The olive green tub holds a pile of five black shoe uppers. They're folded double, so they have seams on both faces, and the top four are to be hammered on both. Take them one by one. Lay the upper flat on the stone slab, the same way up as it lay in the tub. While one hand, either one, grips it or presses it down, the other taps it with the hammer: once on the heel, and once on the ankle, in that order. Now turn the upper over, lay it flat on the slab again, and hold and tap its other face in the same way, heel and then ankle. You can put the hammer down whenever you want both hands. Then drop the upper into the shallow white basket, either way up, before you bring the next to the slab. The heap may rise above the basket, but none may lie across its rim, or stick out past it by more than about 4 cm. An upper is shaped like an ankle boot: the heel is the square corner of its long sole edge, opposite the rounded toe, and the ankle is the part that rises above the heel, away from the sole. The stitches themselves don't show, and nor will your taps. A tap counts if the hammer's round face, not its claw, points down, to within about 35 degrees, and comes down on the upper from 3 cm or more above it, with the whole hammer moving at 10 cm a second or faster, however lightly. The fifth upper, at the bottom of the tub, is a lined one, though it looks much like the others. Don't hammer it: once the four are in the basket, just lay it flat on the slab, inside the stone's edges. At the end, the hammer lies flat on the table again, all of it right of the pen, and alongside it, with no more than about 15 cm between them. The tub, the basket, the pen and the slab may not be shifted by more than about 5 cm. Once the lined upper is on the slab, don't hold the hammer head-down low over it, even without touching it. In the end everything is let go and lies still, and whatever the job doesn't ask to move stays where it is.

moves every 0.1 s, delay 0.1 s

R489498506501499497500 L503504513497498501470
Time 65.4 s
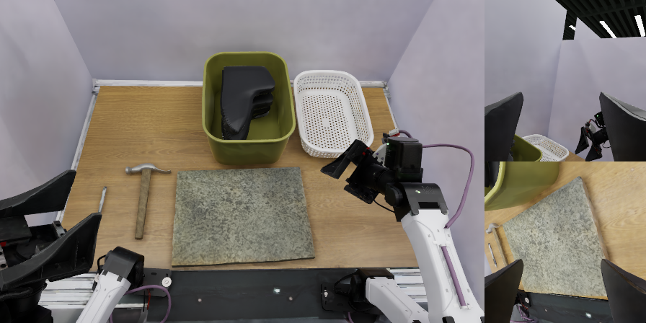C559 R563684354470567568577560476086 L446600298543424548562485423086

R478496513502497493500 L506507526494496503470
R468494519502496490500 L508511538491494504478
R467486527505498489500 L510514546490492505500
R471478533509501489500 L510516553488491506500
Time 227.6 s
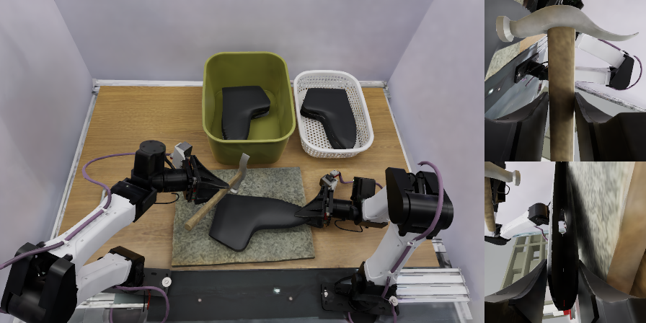C559 R541723343402511519510599496030 L492686343592531524523407529028

R500502501
hold
hold
hold
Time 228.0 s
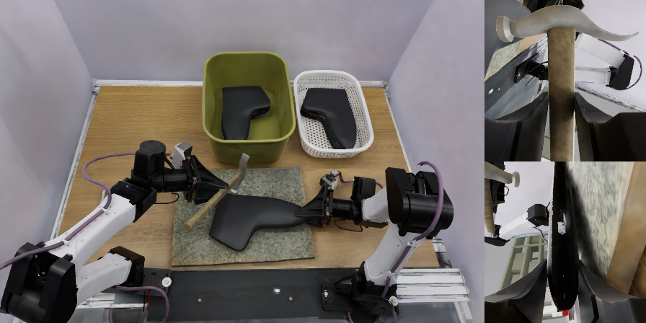C559 R541723344403511519511599496030 L492686343592531524523407529028

hold
L495511499500501501490
L491522498501502502490
L487532497501502503490
L485535498503503502490
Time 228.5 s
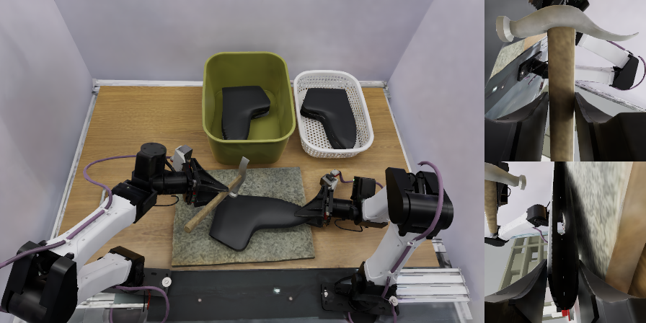C559 R541723344403512520511599496030 L492690342592533522525409531028

L485532500506502501490
L485531500507503499490
L485530499507503498490
L484537498505502499490
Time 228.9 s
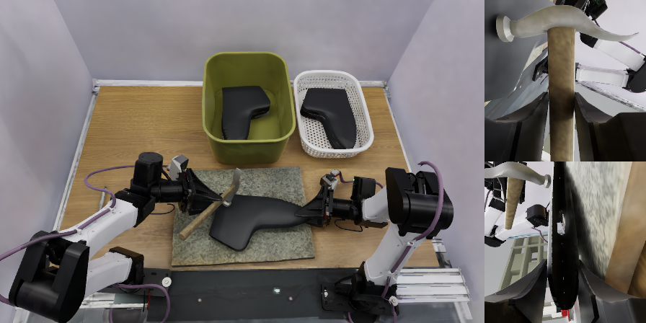C559 R541723344403512520511599496030 L487700341592533520526408530028

L492521500
L500503502499497505490
L507487504495494507490
L507486506494494507490
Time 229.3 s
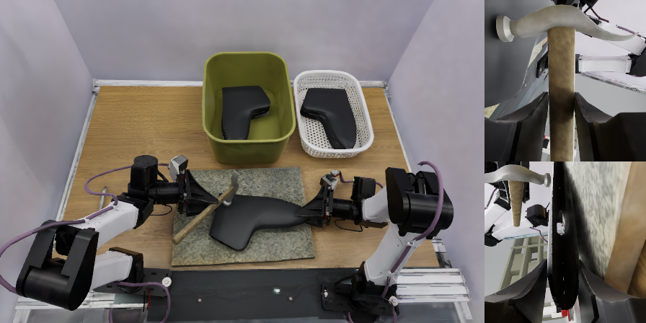C559 R542723344403512520512599496030 L486701340595527518523405521028

L509477499494496505490
L510469492496498503490
L509468489498499502490
L510463483499501501490
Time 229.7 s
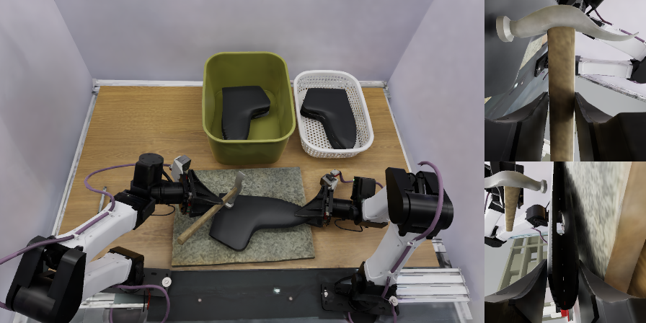C559 R542723344403512520512599497030 L489697337593532517527407525028

L509463481499501501490
L507470476498502502490
L505475472498503501490
L500486472498502501490
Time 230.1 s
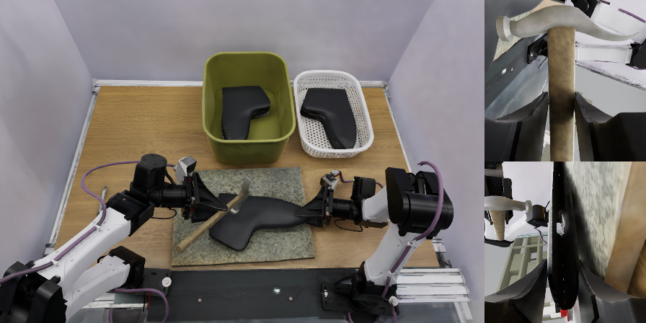C559 R542723344403512520512599497030 L492689329594532512529407523028

L498495473498502501490
L494508479
L491521483498500502490
L488534492497498503490
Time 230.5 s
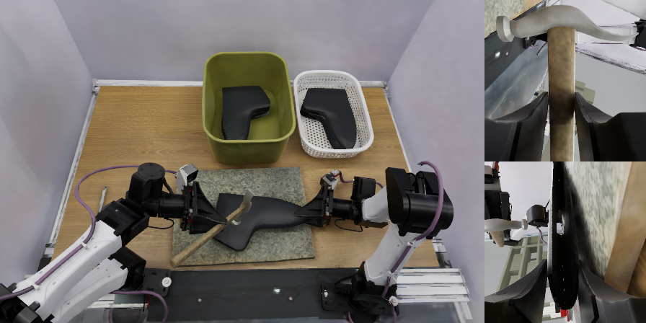C559 R542723344403512520512599497030 L492687320595530507529406520028

L487536498497498503490
L486536502
L485535503
L486534501504501498490
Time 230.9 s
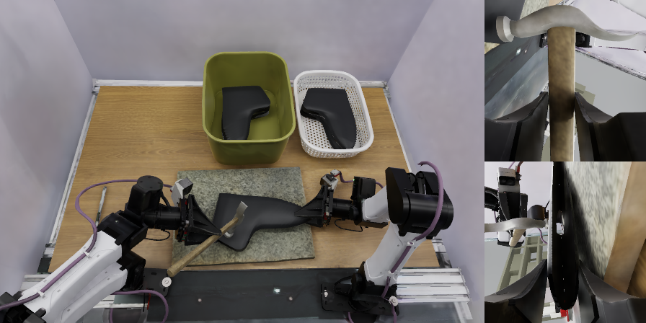C559 R542723344403512520512599497030 L488698318594534507531408525028

L486538500504501499490
L493521501
L501503502497497505490
R500499499497500501490 L508488503495495508490
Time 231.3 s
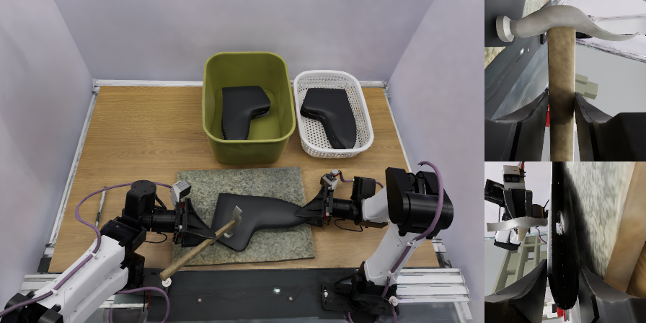C559 R542723344403512520512599499030 L485701317597525504524404516028

R500499500497500501490 L508486505494494508490
L503474509494493506490
L498462514496492504490
L495451516499492502490
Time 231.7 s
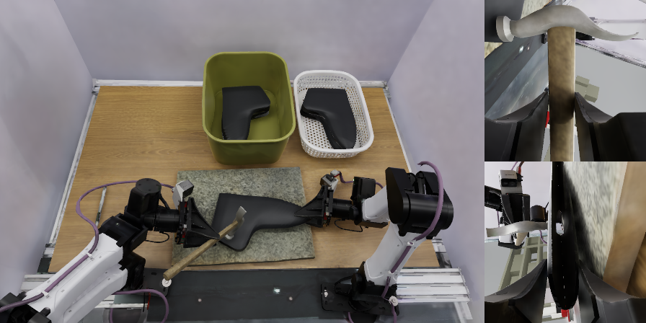C559 R542723344403513520512599496030 L487698316595531504530407521028

L490448520500491500490
L485452523499489500490
L484462520498491500490
L481466520499492500490
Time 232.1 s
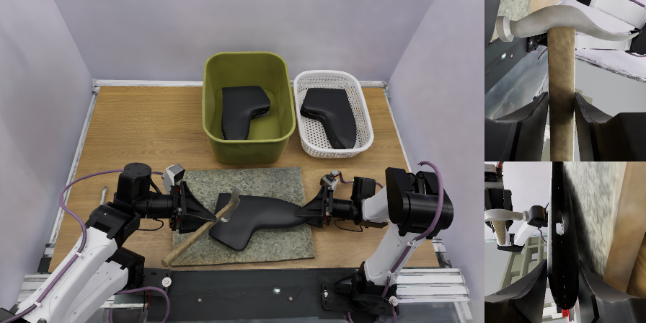C559 R542723344403513520512599495030 L485685323594531515528407523028

L479469521499492499490
L476473524499490498490
L475474525500490497490
R500484500501501501490 L478478521501492497490
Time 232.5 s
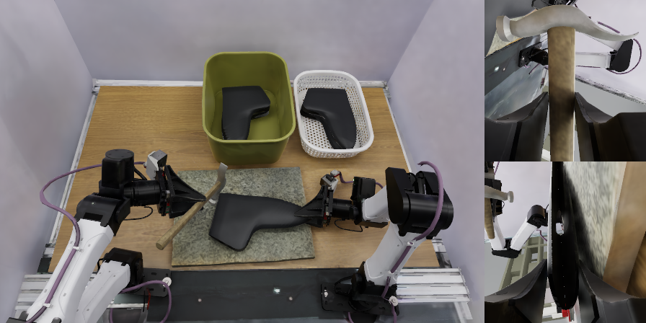C559 R542723344403513520512599496030 L478678333591532528524407528028

R500469500501502501490 L480479518501494497490
R500459499501504501490 L484481515502496497490
R502450497500504502490 L485481514502496497490
R502447490496503506490 L485482514502496496490
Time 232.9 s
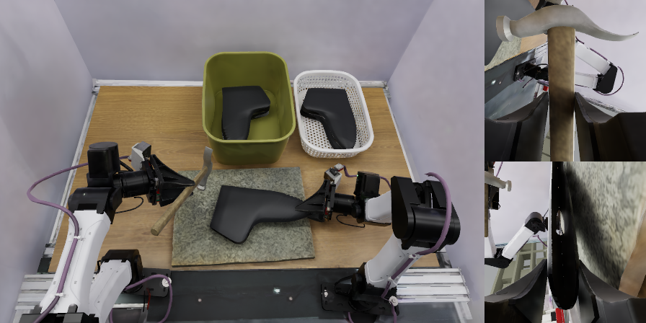C559 R542718347405516526517598501030 L472676341587532538520407531028

R503446488493502509490 L485482515502495496490
R506446488492502510490 L484483516502495496490
R509446488492502511490 L485482517503494497490
R510445489493502511490 L484481518505494497490
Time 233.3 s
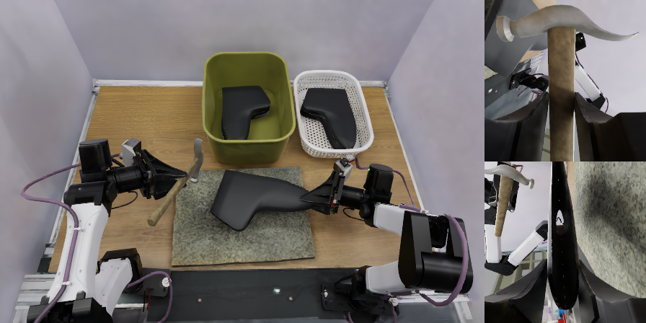C559 R544704348407515533517598502030 L467676346584531544516408535028

R507457491494500510490 L489481513506497497490
R507453492496499511490 L489481514505496497490
R508451493497499511490 L488481515505496497490
R511444493498500511490 L486482518504494497490
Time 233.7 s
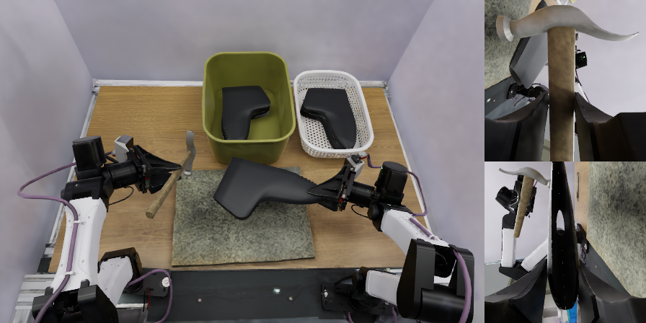C559 R547694348409513540513599498030 L463676351581531550514407535028

R508450492500498509490 L488482515504496497490
R509449492501498509490 L489482514504496497490
R510451493499499510490 L489482513504496497490
R512448494499501510490 L488482515504495497490
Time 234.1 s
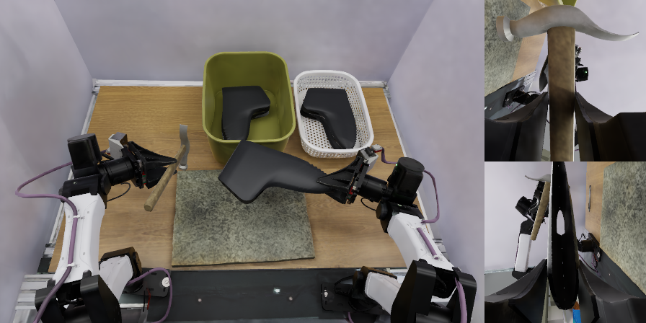C559 R551683350413509548509600497030 L460676355578530555510407536028

R516446502503506509490 L487483516504495498490
R519446509505510507490 L487484516504495498490
R515458507505508505490 L490485513504496498490
R517467514504512504490 L490484512504496499490
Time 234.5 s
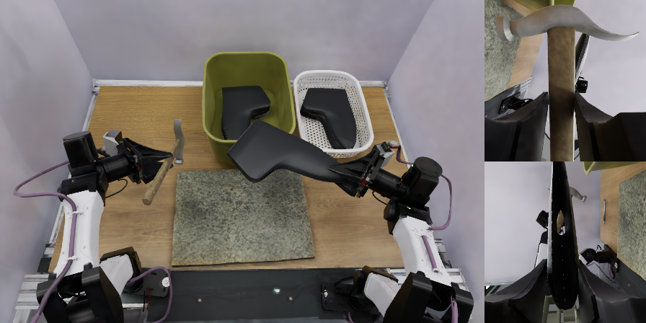C559 R557672354419504558502600495030 L457675359576528559507407536028

R518472519505516503490 L490485512504496499490
R521477525505520502490 L489487512503496499490
R524479529506524501490 L489487513503495499490
R525480531507525501490 L491487510503496500490
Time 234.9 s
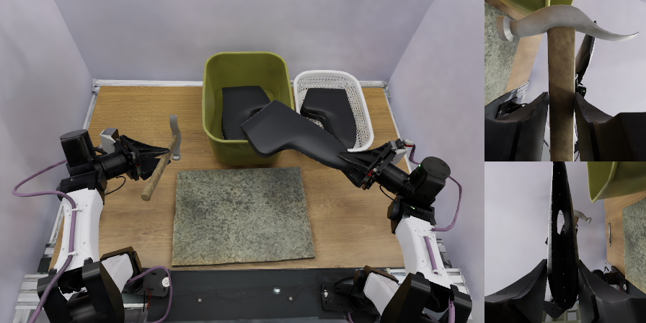C559 R562669360430504572499600494030 L455675362574527561505407535028

R525480533508526500490 L494487507503497500490
R525480534508526500490 L494488506503498500490
R524480535508526500490 L495488505503498500490
R523480535508526501490 L495489505503498501490
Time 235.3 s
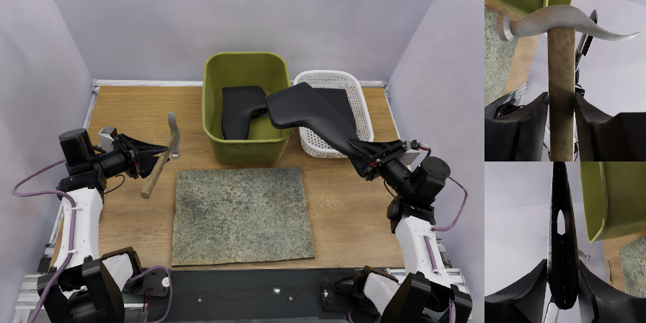C559 R571670370453505588499600494030 L455674363574526562504406535028

R524477535510526500490 L495489504502498501490
R525472536511527500490 L495489504
R526467536513527500490 L497491503
R525465537514527500490 L499496501
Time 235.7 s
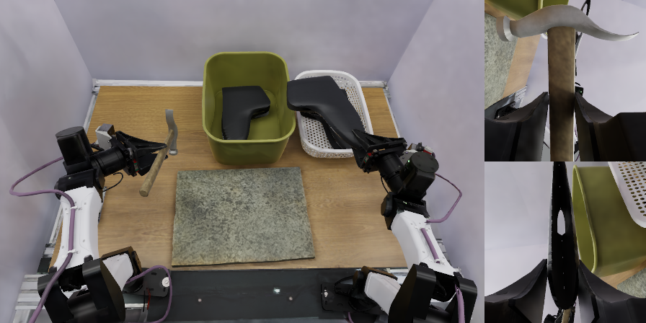C559 R578674381479510597499599489030 L453672364573525564504405532028

R525464537515526500490
R522467537514522500490 L501503499
R519470536514519501490 L500503499
R513474534513512501490 L500502499
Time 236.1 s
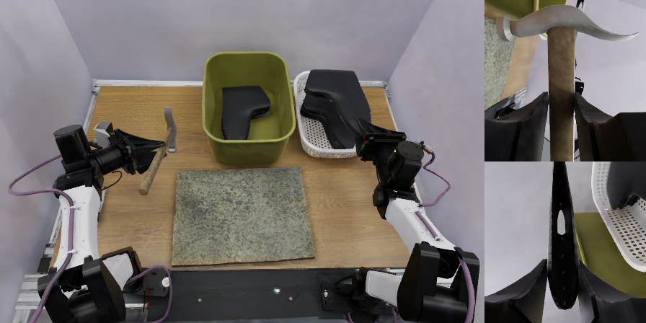C559 R585678391504514599500599486030 L453671364573525564504405532028

R506478533513506502490
R501481532512501502490
R496482531512499503490
R493484527512497503490
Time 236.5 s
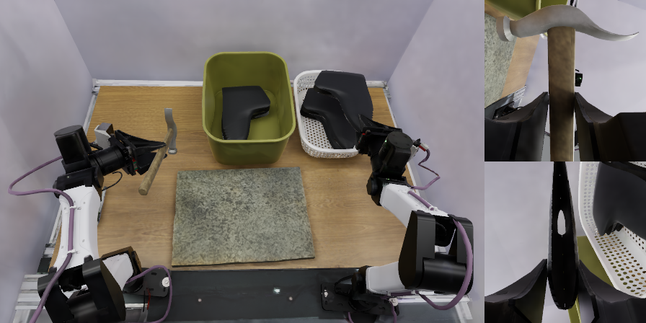C559 R589686401515520597500598480030 L453671364573526564504406533028

R491486524512496503490
R491488519512496503490
R491486516512496503490
R490481514513496502490
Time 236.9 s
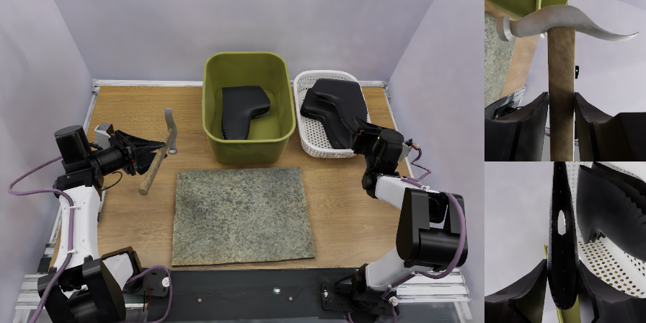C559 R590696406516526595499596474030 L453671364573526564504406534028

R490471512515495502490
R490469511515495502490
R490469511515495502490
R490472511514495502490
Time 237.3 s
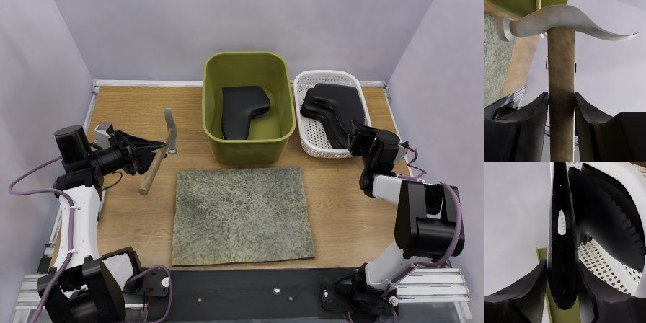C559 R590701407516528595499596472030 L453671364573526564504406534028

R490474511513495502490
R490476510512495503490
R490478510511495503490
R489480509510495503490
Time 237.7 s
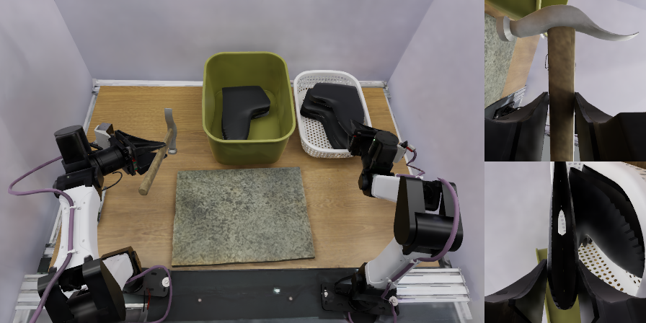C559 R590702408516527595499596473030 L453671364573526564504406533028

R489480509510495503490
R489479507510495503490
R489479507509495503490
R489478506509495503490
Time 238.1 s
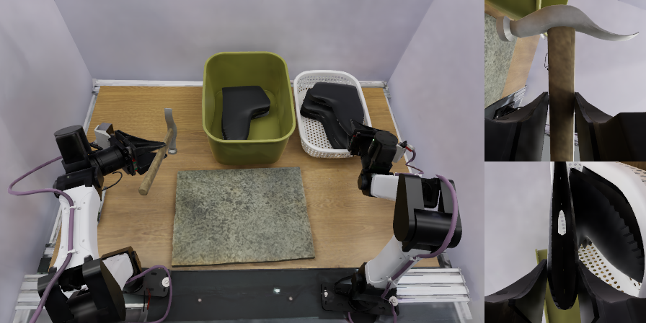C559 R590702409516526595499597474030 L453671364573526564504406533028

R489478506509495503490
R489478506509495503490
R490479506509495502490
R491480505508496502490
R494481504508497502490
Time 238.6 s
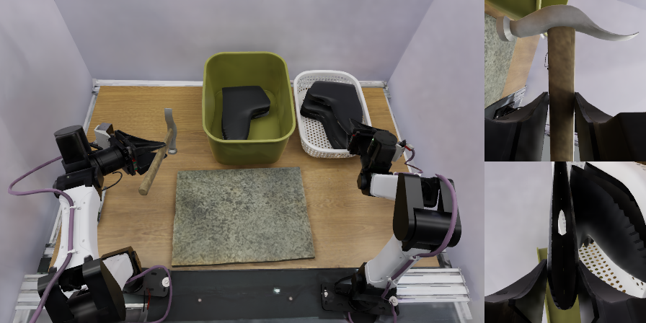C559 R589702409514525596499597475030 L453671364573526564504406533028

R497482503507499501490
R501486502506500500490
R502491501503501500490
R502496500
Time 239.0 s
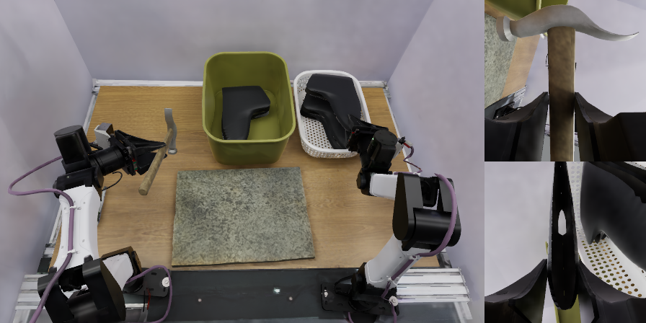C559 R587698410511519598498598481030 L453671364573526564504406533028

R502499500
hold
hold
R501501499493500500530
R501501498487500501530
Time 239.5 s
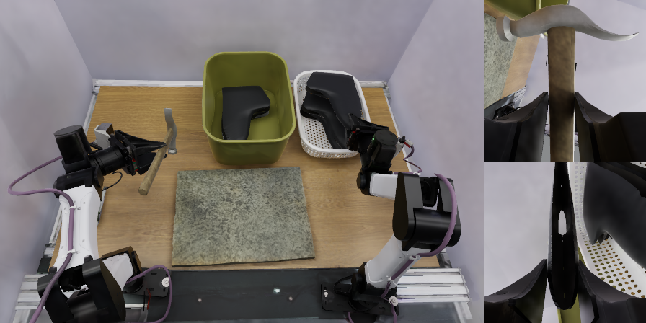C559 R587697411511518598498598482031 L453671364573526564504406533028

R500502497481500502529
R500508493476500503500
R500521490470500503500
R500533487465500504500
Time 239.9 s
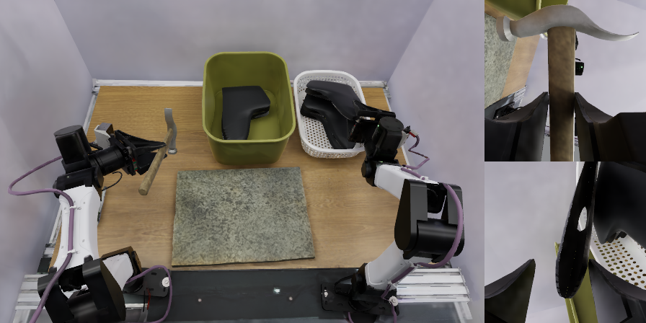C559 R587689413511523597497597477059 L453671364573526564504406533028

R499538482462500504526
R499537477462500504526
R499533469462500504519
R499531462462500504500
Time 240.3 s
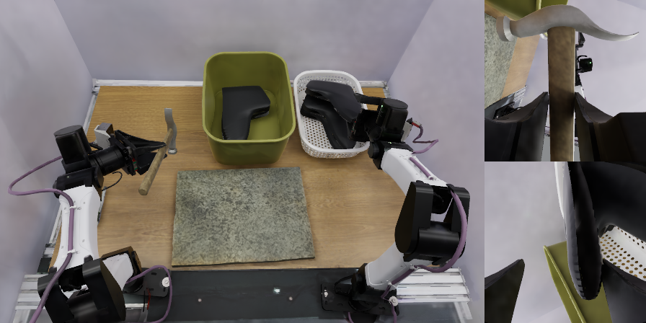C559 R588689414510544589494590457084 L453671364573526564504406533028

R500528456461500504500
R500526452461499504500
R493519458468494497500
R487515464474488491500
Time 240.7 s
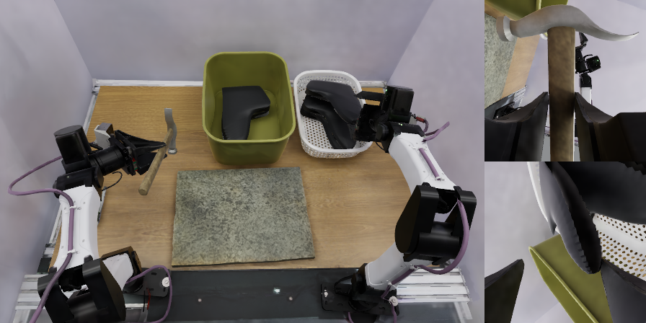C559 R587686410508563578492578438085 L453671364573526564504406533028

R482515469479482485500
R479512474482479481500
R477511477484477478500
R479511479485477477500
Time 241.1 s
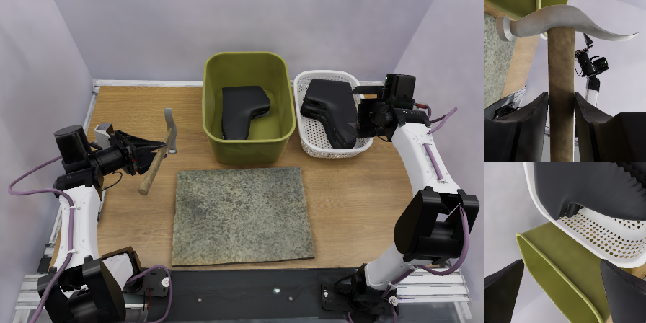C559 R582680407504567574509574433085 L453671364573526564504406533028

R479515480485477476500
R478520481485478475500
R475526482485478474500
R473528483485478474500
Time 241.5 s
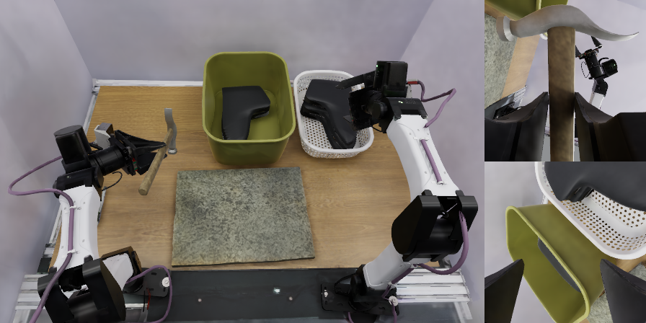C559 R572672407501565576536571439085 L453671364573526564504406533028

R472529485486478473500
R471529486486479473500
R470531487487479473500
R469532487487480473500
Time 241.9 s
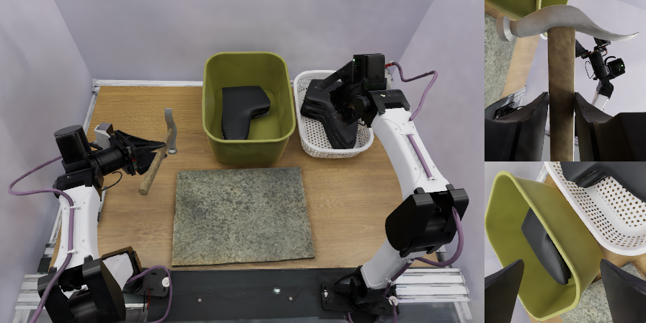C559 R560670407498565576561561450085 L453671364573526564504406533028

R471533487488480473500
R472533487488481472500
R472532488489481472500
R472531489489481471500
